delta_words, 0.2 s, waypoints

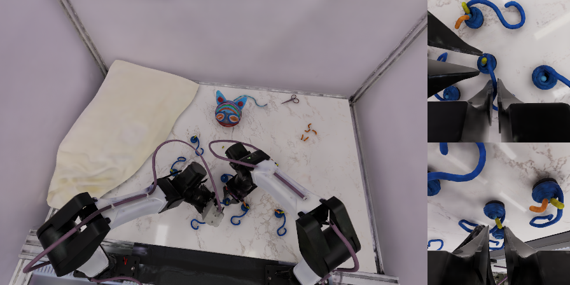R 63 815 179, -12 99 -8, 64 1 -77, 19. L 19 826 169, 75 64 -18, -51 38 -78, 5. Camera 864, 1 90 44, 100 -1 0

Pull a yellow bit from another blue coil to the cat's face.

R right 1 down 12 near 3 tipnear 2 open 1 L right 0 tipaway 0 close 5
